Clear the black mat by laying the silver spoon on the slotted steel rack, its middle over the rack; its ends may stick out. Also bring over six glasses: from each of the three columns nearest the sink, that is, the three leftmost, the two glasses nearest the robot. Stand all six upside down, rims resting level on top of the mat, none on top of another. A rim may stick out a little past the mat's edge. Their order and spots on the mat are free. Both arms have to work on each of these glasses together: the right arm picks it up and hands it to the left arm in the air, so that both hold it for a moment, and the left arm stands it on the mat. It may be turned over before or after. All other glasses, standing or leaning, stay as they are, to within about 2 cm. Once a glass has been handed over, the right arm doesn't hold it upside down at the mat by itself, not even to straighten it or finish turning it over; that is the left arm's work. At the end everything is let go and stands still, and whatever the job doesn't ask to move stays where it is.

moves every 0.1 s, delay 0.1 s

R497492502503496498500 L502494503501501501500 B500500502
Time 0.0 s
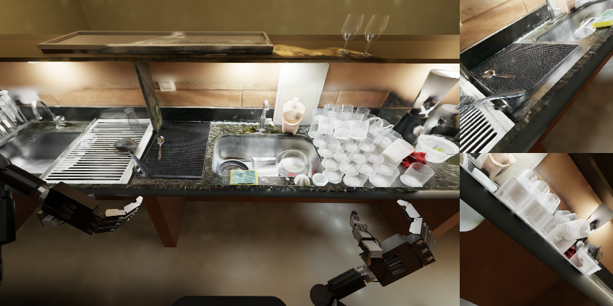C541 R615647341499535594400499499114e611647254 L388647358500537593600500500114e355630293 E500541

R492483504507493496500 L504487508502502502500
R491481503507492495500 L506486510502502502500e484486506
R491481502507491495500 L507486511503502503500e479483504
R491481502508490494500 L506488511503503504500
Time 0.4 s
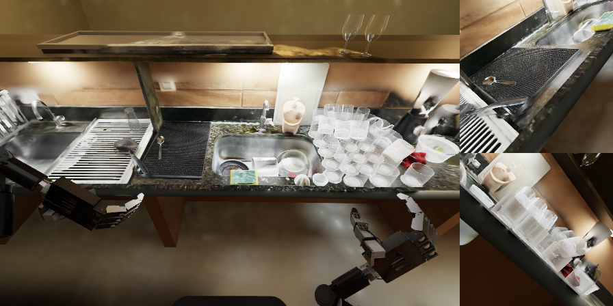C541 R613641342492528596401506490114e616646254 L390643361502535594600502497114e352627295 E500541

R491481501508490494500 L506489511503504504500
R492484500506492495460 L507489511503503503460
R493487499505493496460 L506491510503503503460e486483506
R493488499505493496464 L505492509503503504490e483482504
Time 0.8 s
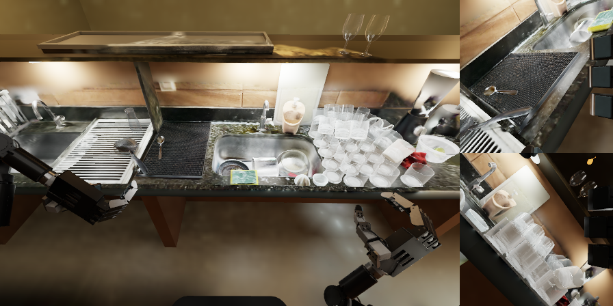C541 R609634342481520596404516478074e622645255 L392639364505532595599508492073e348622299 E500541

R493488498505493495460e508498498 L505493508503504504485
R492487497505493495505e508498498 L506492509504504504500
R492488497505493496500 L506493509503504504500
R492489497505492495500 L507493510503505504500
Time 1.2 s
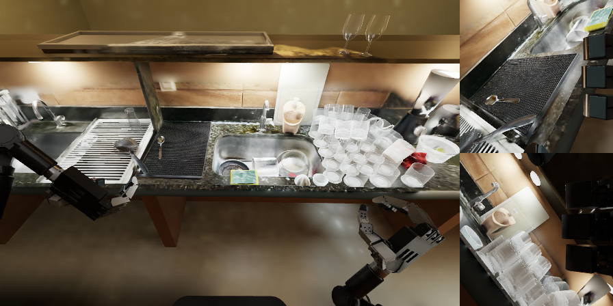C541 R606628341473514595408525470034e627644255 L394637367509528595598515486061e344615302 E500541

R492489496505492494500 L507493510504505505500e495484510
R492489496505492495500 L506493510504505505500e496484509
R492490496505492495500 L506494509504506505500
R492490495506492494500 L507494509504507506500
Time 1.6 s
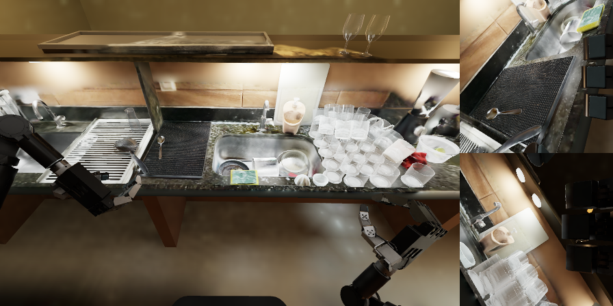C541 R603624339463510592415535462034e633642256 L397635371516524596595523478061e343609307 E500541

R492490494506492494500 L507494510504507506500
R492490494505491493500 L507494510505508506500
R491491493505491492500 L507495510505509507500
R491492493505491492500 L508495510505509507500
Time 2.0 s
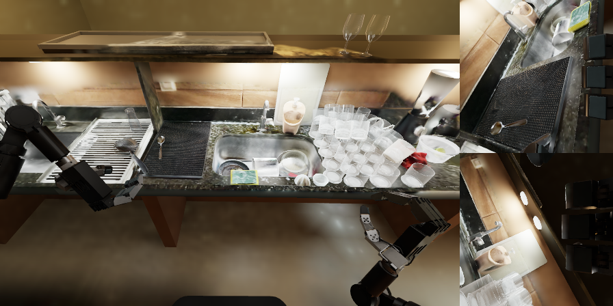C541 R600620337452508587425548455034e640640258 L398633375525520595589535469061e345605312 E500541

R491493492506490492500 L508495511505510508500e506485513
R491493492506490492500 L507497510505512509500e505484513
R491494492505490491500 L507497511506513509500
R491495492505489490500 L507497511506513509500
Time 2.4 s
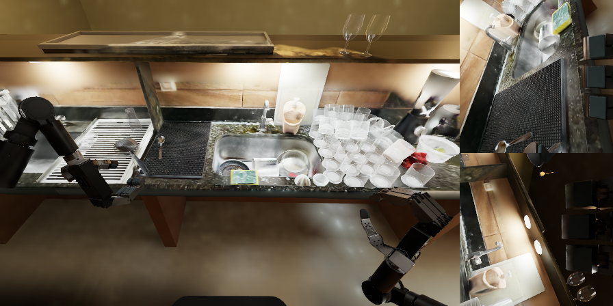C541 R596617333441508580439561449034e647636261 L401632378540518590577547457061e349600318 E500541

R491496492505488489500 L507498511506513510500
R490497491505488488500 L506499511505514510500
R491498491506488487500 L505500511505515510500e506483511
R491499491506488487500 L505500510506514511500e505483509
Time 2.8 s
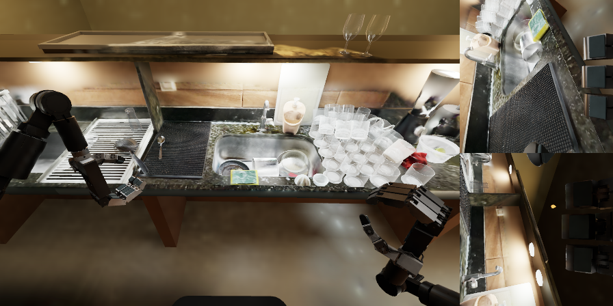C541 R591616329429514569461574445034e655631265 L404633382556519580558561445061e354596323 E500541

R491501492505488487500 L504500511506514511500
R492502493504488486500 L504501511505515510500
R493503494504489486500 L503502511504514511500
R493504494504489486500 L503502510504514511500
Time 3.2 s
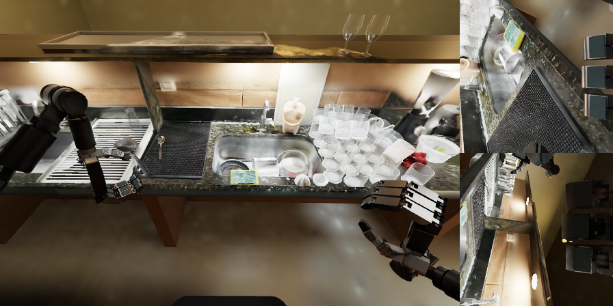C541 R588617326422525557488583446034e662625269 L405634386570524567534572439061e357591326 E500541

R494504495504489485500 L502502511505514511500
R495505496503489485500 L501502511505514511500
R495506497503489485500 L502503511504515511500
R495506498503490484500 L501503512504515511500
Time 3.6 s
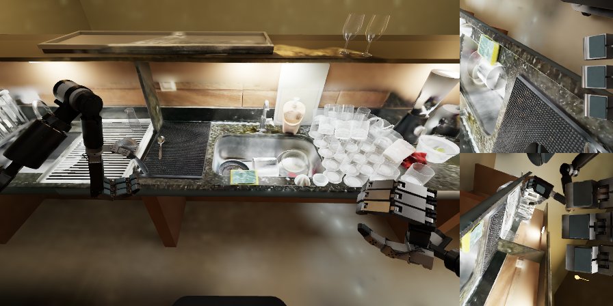C541 R585619323421541545516585450034e668618273 L405636389579534551507578438061e361588329 E500541

R496506499503491484500 L500502512504514512500
R498507500502491484500 L500503512504513512500e514502505
R498507501502491484500 L501503512503513512500e515505504
R498507501502491484500 L500503511503513512500
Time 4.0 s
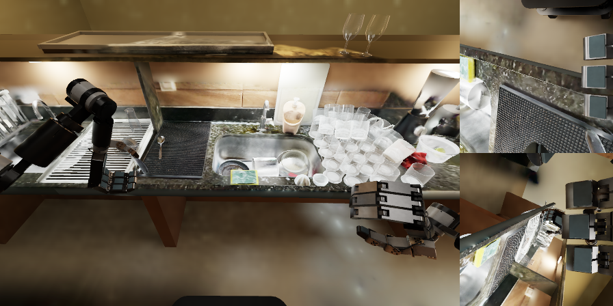C541 R584623323428559535544579457034e671612277 L405638393581547535480579442061e365587331 E500541

R499507502501492484500 L500502512503513511500
R500507504501492484500 L499502512503512512500
R501507505501492483500 L499502512503511512500e513506502
R501506506502493483500 L500502512503512511500e513510501
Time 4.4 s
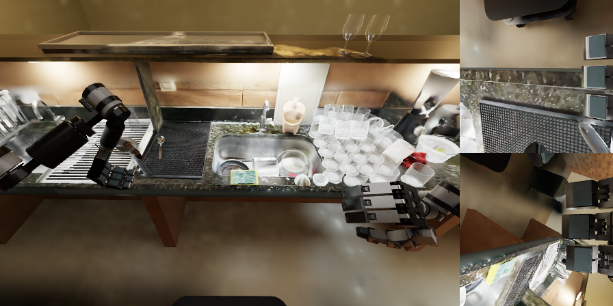C541 R584627323441576527568565466034e673608280 L403641397577561521455574450061e370586332 E500541

R502506506501494483500 L499502512503511512500
R503506507500494483500 L499501512503511512500
R504506508501494483500 L500501512502511512500
R504505509501495482500 L499501512502510512500e513509500
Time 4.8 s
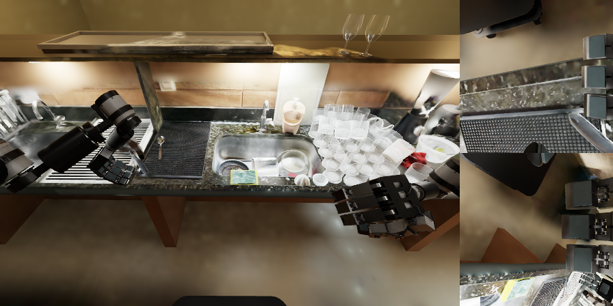C541 R586630326461589522586544473034e672607286 L402643401567573510435565461061e374589333 E500541

R505504509500496482500 L499500513503510512500e513512499
R506503510500496483500 L498501512503509513500
R507502511499496483500 L500500512503509513500
R507501510499497483500 L500500512502509512500
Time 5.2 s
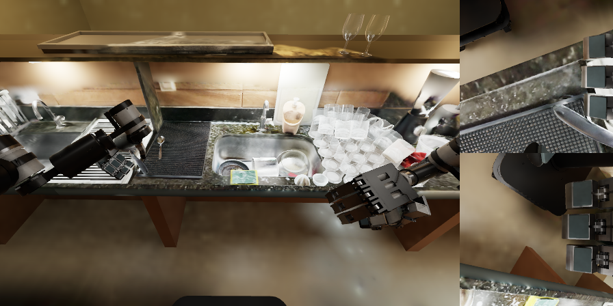C541 R589633330486597519596518477034e669607293 L401644405553585504419552472061e378592333 E500541

R503500506500498491500 L501498508502505507500
R504499505500499492500e489505510 L502498508502504507500e509511497
R506499505499499489500e485506513 L501499509502506509500e511513497
R504500505499499491500 L501500508502506508500
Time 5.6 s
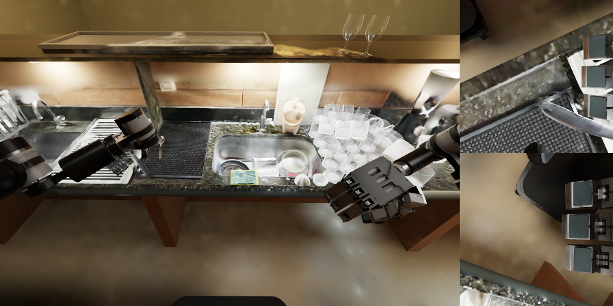C541 R592633333504598518598500479034e664607299 L400644408541591501411540480061e382594333 E500541

R504499505499499492500 L501498508502505508500
R504498505499499492500 L502498509502505508500
R504498504499499492500 L502498508501505507500
R503498503499500493500e486506510 L502497507501504506500e507509497
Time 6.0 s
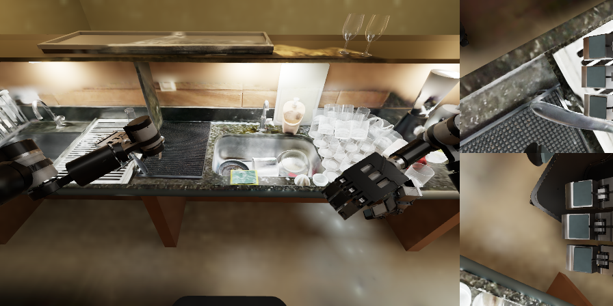C541 R594633335516597516597487480034e660607304 L399645411529596500405529487061e384596332 E500541

R503498503499500494500e485507509 L502498506502503506500e507511496
R502499502499499495500 L502499506502503505500
R502498502499500496500 L504498506502504505500
R502498502499500496500 L503497506502503504500
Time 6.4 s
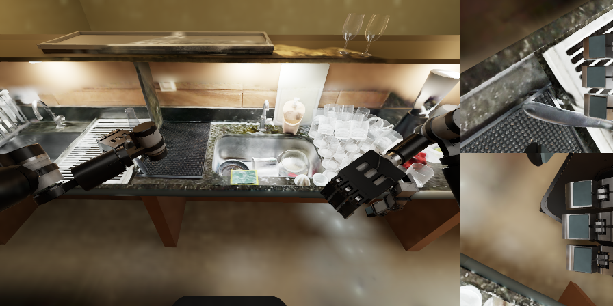C541 R596632337525596515595478480034e656609308 L398645413521598499403521491061e386599331 E500541

R502498502499500496500e487505507 L503498505501502504500
R501497502500500496500e486506507 L503498505501502504500e505507497
R500499500 L503497504501503503500e503507497
R501499500499499498500 L502498503501502502500
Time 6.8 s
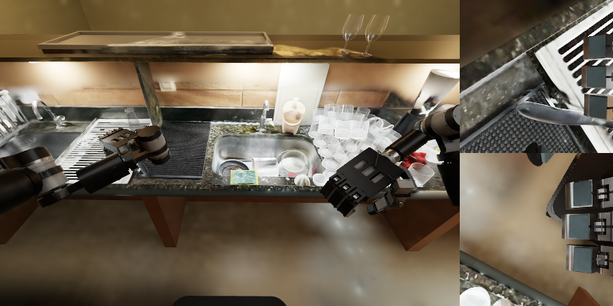C541 R597632338531594514594472479034e652609310 L398646414514599499401514493061e388600330 E500541

R501498500499500498500 L503499504501502502500
R500498501500500498500 L503498504502502502500
R501498501499500497500e487505506 L503498504
R501498501e486506506 L503499504501501502500
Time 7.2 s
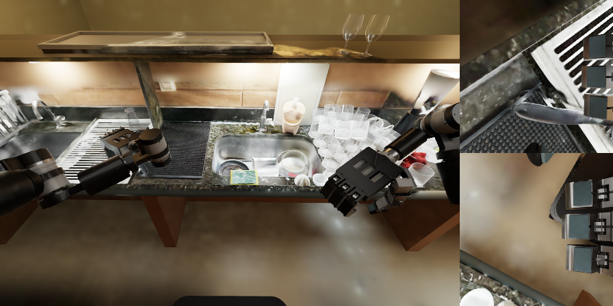C541 R598631338534593513593469479034e651609311 L398646414511599500401511495061e389601330 E500541

R500499500500500498500 L503498504501502503500
R501498500 L503498503501502502500
R500498501499500498500 L503498503501502502500e504506497
R500498501499500497500e489502506 L503498504e504506497
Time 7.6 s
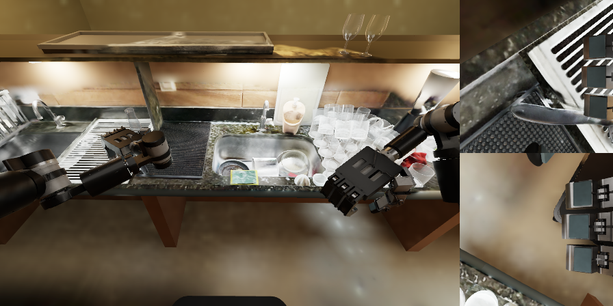C541 R599631338537592512592466479034e648611313 L398647415507600500400507496061e390602330 E500541

R501498501e489503506 L503499504501501502500
R500499500499499498500 L504498504501502502500
R500499500 L504498503
L503498502
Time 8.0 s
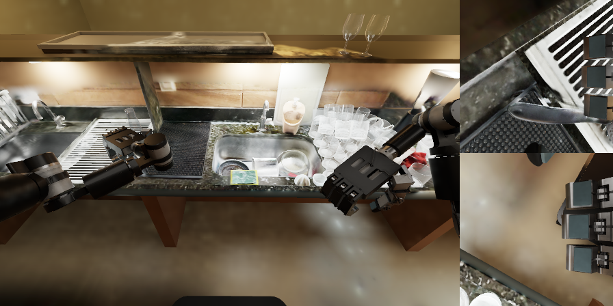C541 R599630339540591511590463479034e645611314 L398647416505600500400505497061e391603329 E500541

L503497502
L503497503
L503497503
L502498501
hold
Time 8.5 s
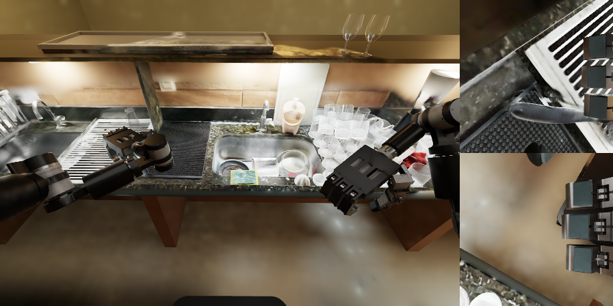C541 R599630339540591511590462479034e645611315 L398647416505600500400505498061e391604329 E500541

hold
B504498502
B508495503
B513493504
B515491505
B517491506
B517490506
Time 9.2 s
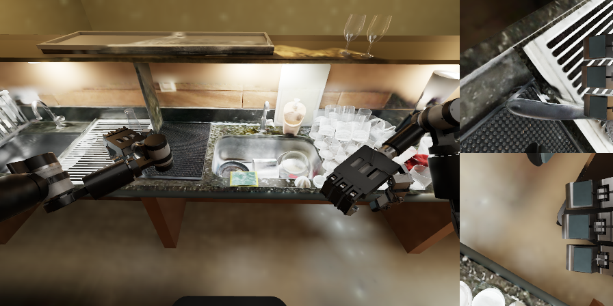C540 R599629338540591510590462479034e644609314 L399646417504600500400504499061e391602330 E500541

B517490506
B517490506
B517490506
B516491506
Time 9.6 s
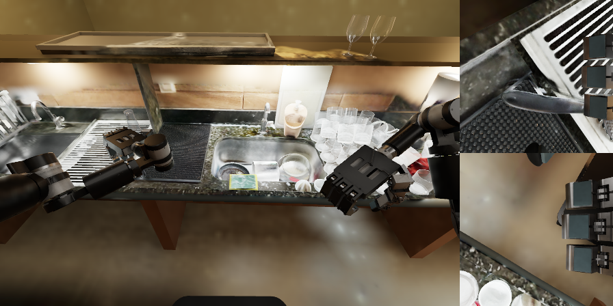C541 R600630338540591511590462480034e646610314 L399647415504600500400504498061e392603328 E500541

B516491506
B516491506
B517490506
B517490506
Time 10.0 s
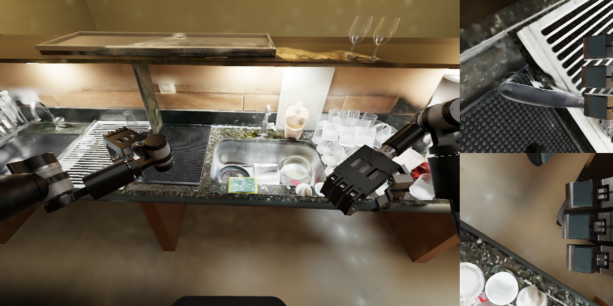C541 R601631338540591511590462480034e646612314 L399649414504600500400504498061e393605327 E500541

B517490506
B517490506
B516490506
B516490506
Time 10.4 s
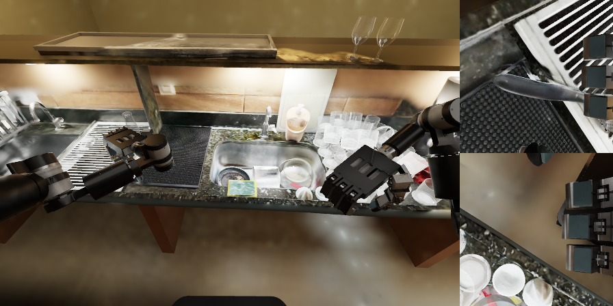C541 R596629337541591510590462478034e641609312 L397646417504600500400504500061e388602330 E500541

B516490506
B517491506
B517491506
B517491506
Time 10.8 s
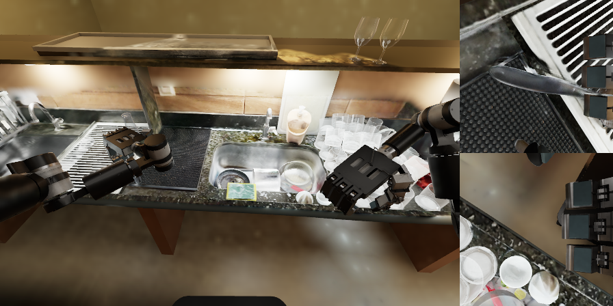C540 R601630339540591511590462479034e646610315 L400647416504600500400504498061e393603329 E500541

B517490506
B517490506
B516490506
B516490506
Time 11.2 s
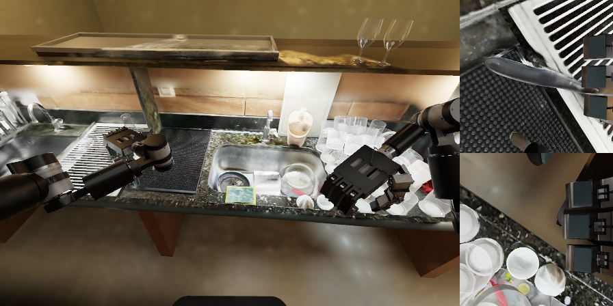C541 R602636336541591510590462478034e647617311 L402653416504600500400504499061e394610329 E500541

B516490506
B517491506
B517491506
B517491506
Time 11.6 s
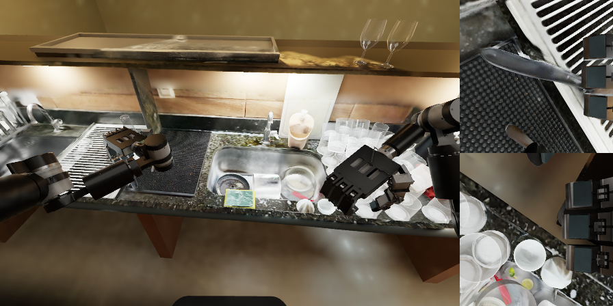C541 R598631335540591510590462479034e644612311 L398648413504600500400504499061e390604326 E500541

B517490506
B516490506
B516490506
B516490506
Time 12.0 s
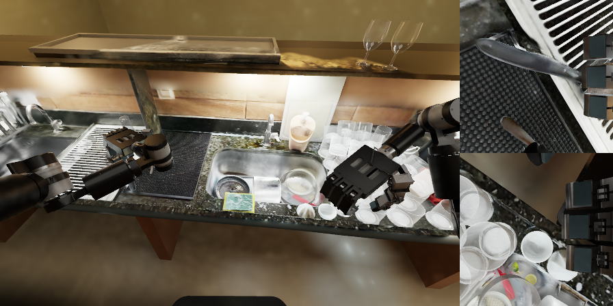C541 R601631336540591511590462479034e646611312 L400648413504600500400504498061e393604326 E500541

B517490506
B517490506
B517490506
B517490506
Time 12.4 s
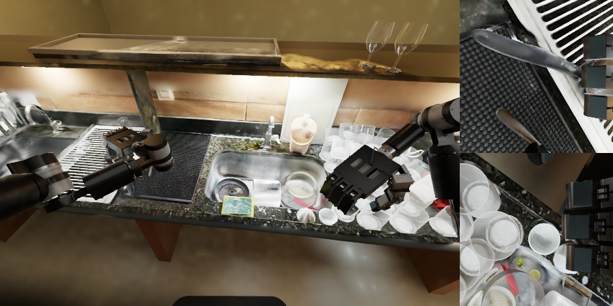C541 R606626337540591510590462479034e651606313 L405643416504600500400504499061e397599329 E500541

B516491506
B516491506
B516491506
B517490506
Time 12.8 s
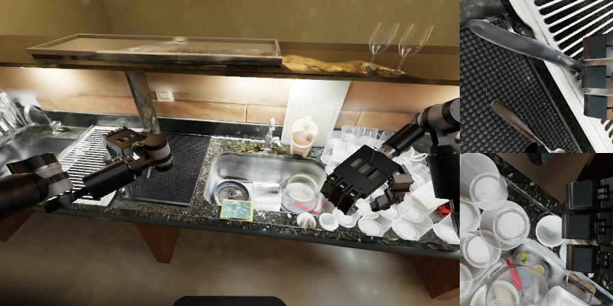C540 R600628339540591511590462480034e646608316 L398645415504600500400504497061e392601328 E500541

B517490506
B517490506
B517490506
B516490506
